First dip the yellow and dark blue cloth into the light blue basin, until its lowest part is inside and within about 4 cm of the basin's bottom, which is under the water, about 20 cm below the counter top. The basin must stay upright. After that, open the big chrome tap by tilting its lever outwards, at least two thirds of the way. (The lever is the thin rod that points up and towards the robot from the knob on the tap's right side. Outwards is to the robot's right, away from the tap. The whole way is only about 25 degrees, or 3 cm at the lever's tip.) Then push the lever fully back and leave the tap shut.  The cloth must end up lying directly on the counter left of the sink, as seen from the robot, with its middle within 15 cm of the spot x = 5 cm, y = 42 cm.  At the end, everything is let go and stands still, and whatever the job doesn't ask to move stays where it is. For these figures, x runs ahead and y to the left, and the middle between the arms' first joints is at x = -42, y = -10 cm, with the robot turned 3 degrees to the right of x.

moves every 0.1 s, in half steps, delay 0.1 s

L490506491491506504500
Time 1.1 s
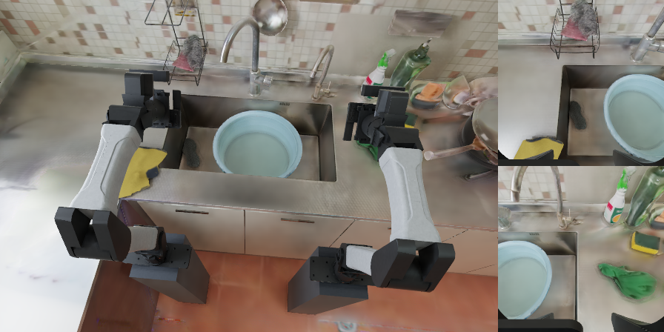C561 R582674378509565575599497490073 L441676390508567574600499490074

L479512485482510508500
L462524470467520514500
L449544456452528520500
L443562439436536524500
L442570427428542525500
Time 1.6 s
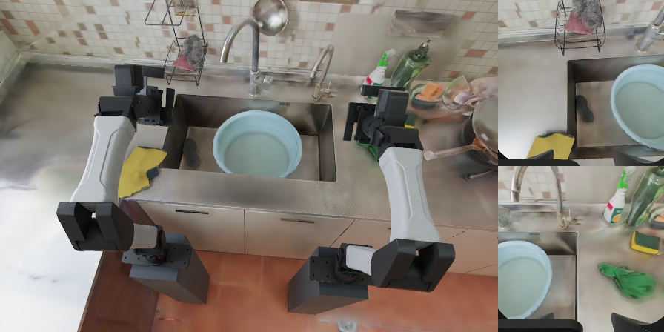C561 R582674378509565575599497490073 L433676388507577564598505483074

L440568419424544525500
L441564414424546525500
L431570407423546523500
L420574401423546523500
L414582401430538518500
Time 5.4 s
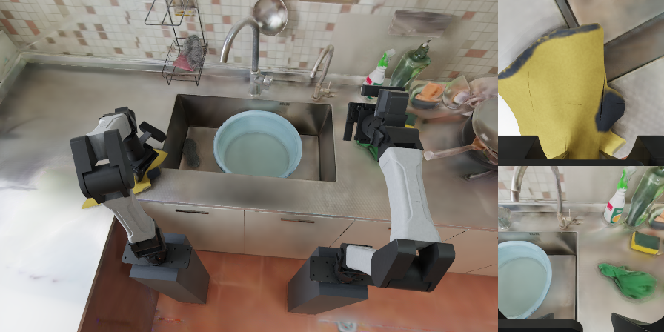C561 R582674378509565575599497490073 L406726366499600497584499445031

L509492507
L507480506
L507468506
L505456507
L506432508508500499490
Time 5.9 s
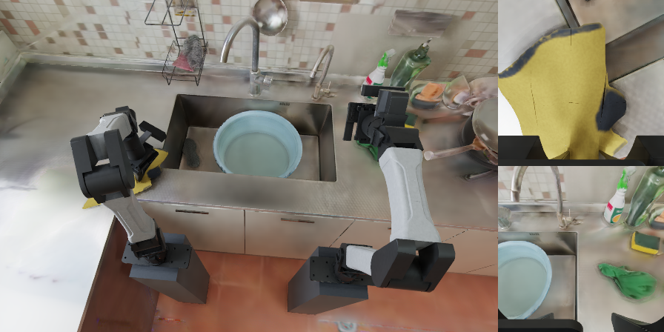C561 R582674378509565575599497490073 L407725367499600497584499446024

L506414508511500500483
L502376510517502504484
L500346511518500506484
L500500500500500500490
L500500500500500500490
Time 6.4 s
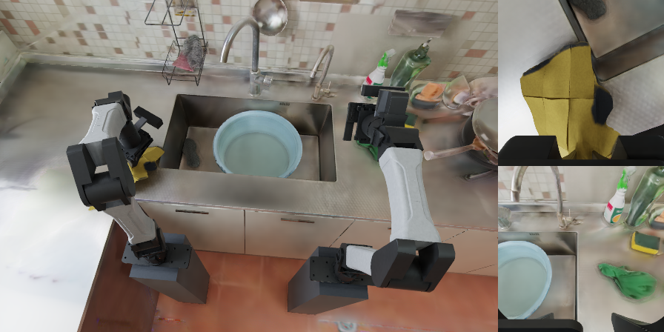C561 R582674378509565575599497490073 L407709372497600508584507446016

L502526484490500498490
L500490496
L498478505
L498478505
L498478505
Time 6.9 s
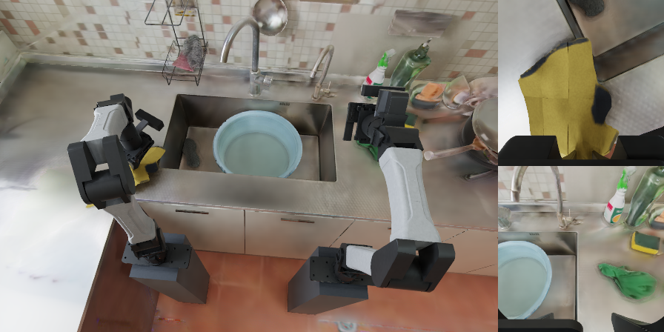C561 R582674378509565575599497490073 L407715369499600502584502446016

L496462506
L497446508
L496438506
L498436501
L500438494
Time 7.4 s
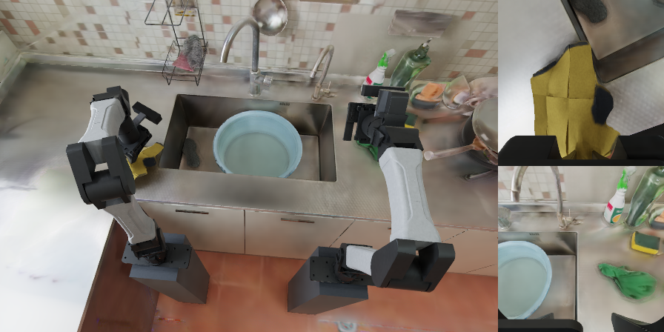C561 R582674378509565575599497490073 L407708372499600505584504446016

L500438489
L500442489
L502446488
L501464487
L500482485
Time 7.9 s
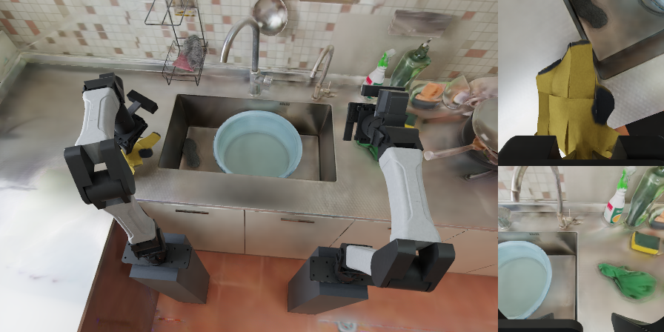C561 R582674378509565575599497490073 L406697374498600507584505446016

L502494484
L502496488
L499496492
L500498494
L498498496
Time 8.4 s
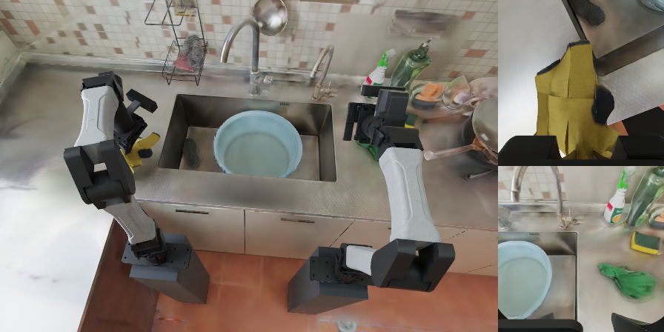C561 R582674378509565575599497490073 L407696372499600504584503446016

hold
hold
hold
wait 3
L499474509508500503490
L499450518516502507490
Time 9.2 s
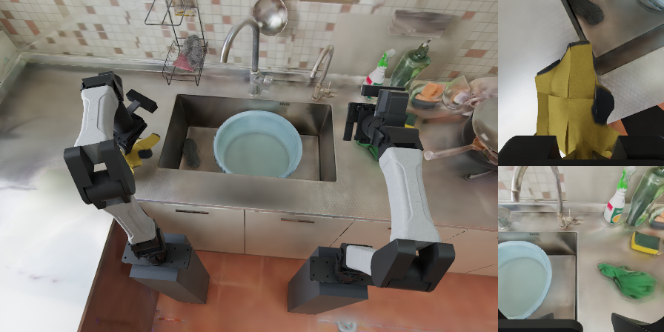C561 R582674378509565575599497490073 L407696372499600504584503446016

L495428541523504508490
L496418558526506511490
L497436562521506509490
L496466558512506508490
L496500532
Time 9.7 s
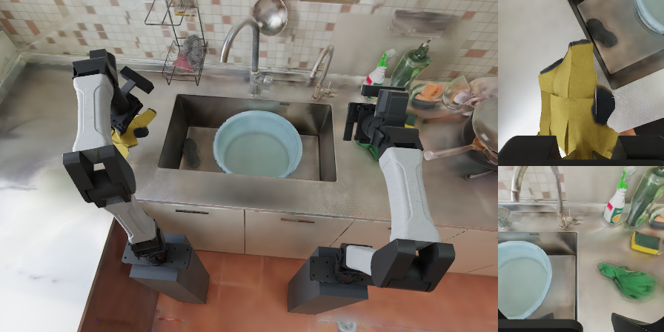C561 R582674378509565575599497490073 L406681383495597522582516446016

L496512510493502503490
L497508497494502502490
L496500495
L495498498
L496498500
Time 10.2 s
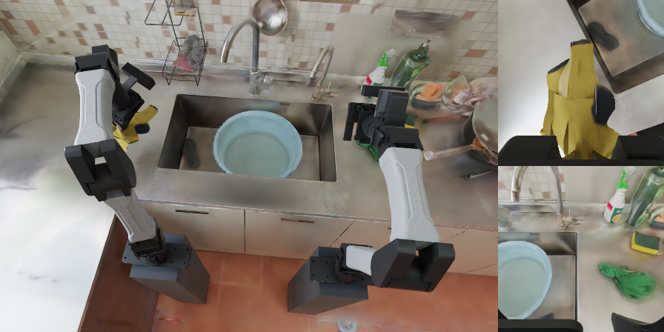C561 R582674378509565575599497490073 L406682385495598520582515445016

L496498500
L496498500
hold
hold
hold
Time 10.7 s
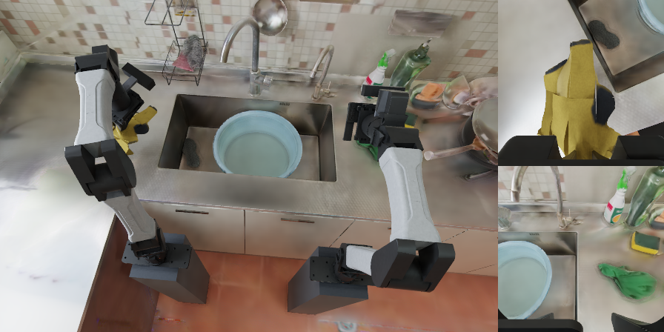C561 R582674378509565575599497490073 L406682385494598520581516444016

hold
hold
hold
hold
hold
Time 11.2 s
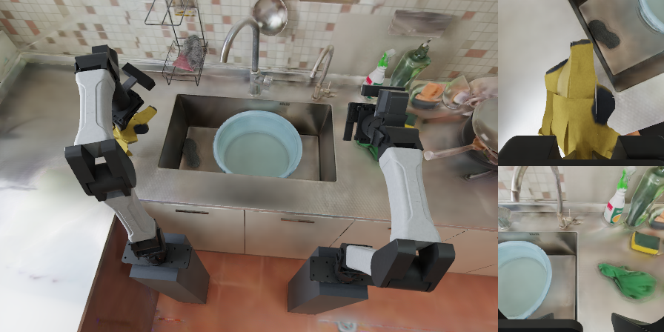C561 R582674378509565575599497490073 L406682385494598520581516444016

hold
hold
hold
hold
hold
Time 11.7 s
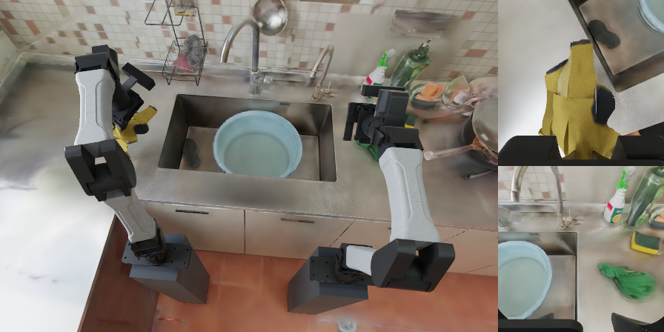C561 R582674378509565575599497490073 L406682385494598520581516444016

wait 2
L528498504502504499490
L557498507504510498490
L603494509505518496490
L634492510507524495490
L655490508508524492490
L662492505508524492490
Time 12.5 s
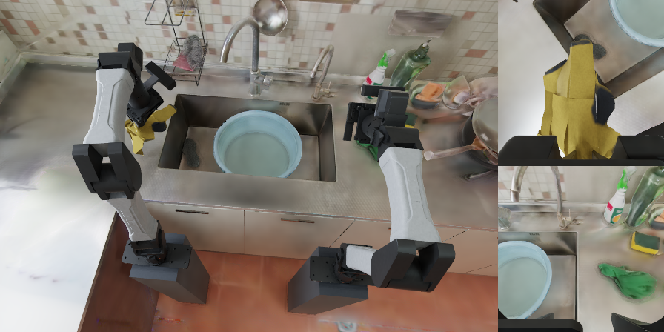C561 R582674378509565575599497490073 L426681388498597522571517431016

L661494507509522490490
L661492513511522489490
L660492527512520488490
L662500537512520488490
L664518545511520489490
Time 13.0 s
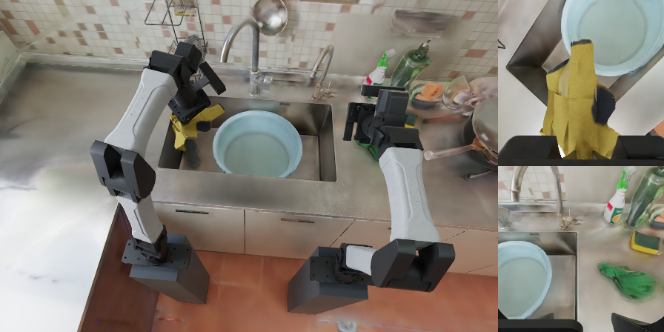C561 R582674378509565575599497490073 L456678389508596527556518419016

L662526548509518490490
L661530555512518488490
L660530562514516488490
L652542565514514488490
L645552568512514488490
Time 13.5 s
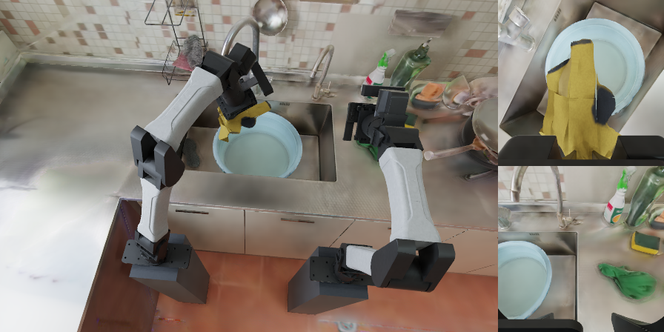C561 R582674378509565575599497490073 L492682398521593532540522411016

L612578557507510495490
L583598548498506501490
L548616537492502506490
L528624532489500509490
L517628525487498510490
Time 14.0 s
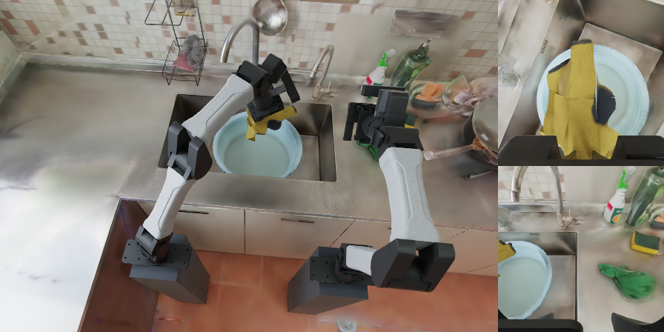C561 R582674378509565575599497490073 L508698406522593530534521408016

L514632523485498511490
L509638522485498511490
L510638524485498511490
L507614523488498507490
L505590522492498506490
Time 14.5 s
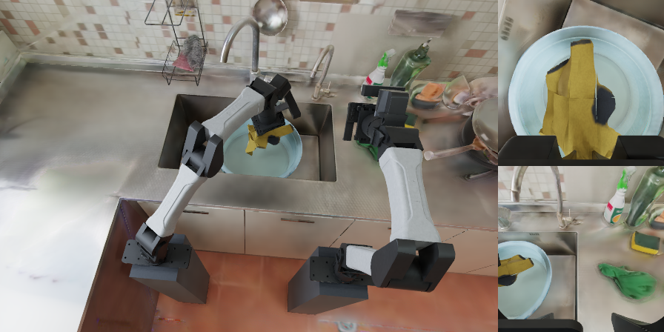C561 R582674378509565575599497490073 L511722409514597520532514407016

L498554512493498503490
L495528504494498502490
L493514499
L492514497
L490518496494500502490
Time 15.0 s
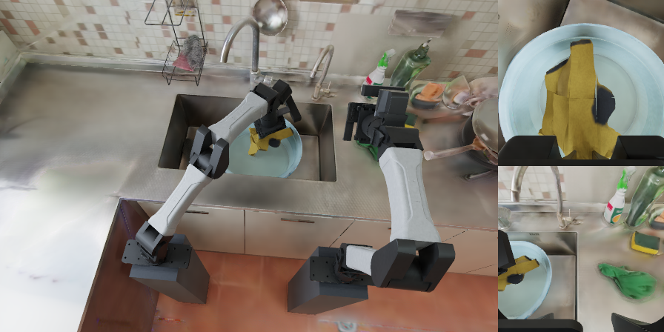C561 R582674378509565575599497490073 L512729411513597519533514407016

L491520495494500502490
L491520495494500502490
L494516496
L497512497
L499510498
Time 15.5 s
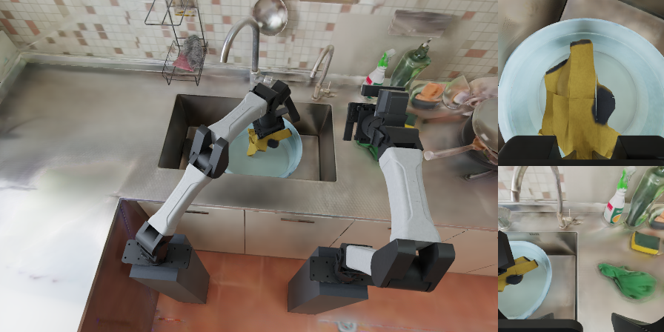C561 R582674378509565575599497490073 L511730411512598518533513407016

L500508500
L502506499
hold
hold
L503494503
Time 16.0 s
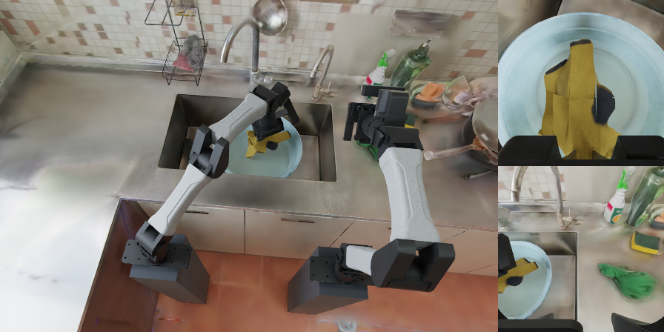C561 R582674378509565575599497490073 L510732411511598516533512406016

L504492505
L503492503
L503492503
L503492503
L503494503
L502466499505500496490
L500440496508500494490
L498396490513500490490
L498350486520500485490
L504314488528500478490
L504302488531500476490
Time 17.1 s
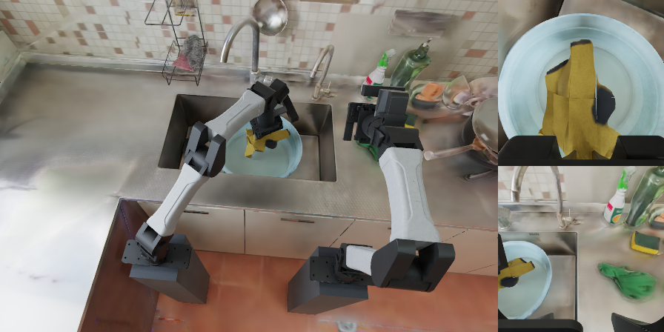C561 R582674378509565575599497490073 L509723409513597518533513407015

L491316482528498478490
L478338472521496483490
L435374453508490492490
L398400441498484501490
L359430426489478509490
